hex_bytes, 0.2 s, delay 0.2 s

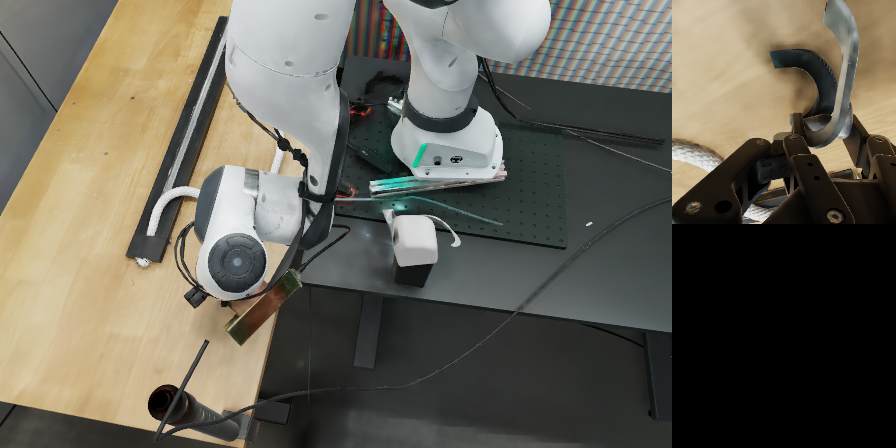R -217 858 325, -30 91 29, -69 1 -72, 35. Camera 887, 0 89 45, 100 0 0

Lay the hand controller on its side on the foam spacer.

7FA7FE7F57EE81B7F165A
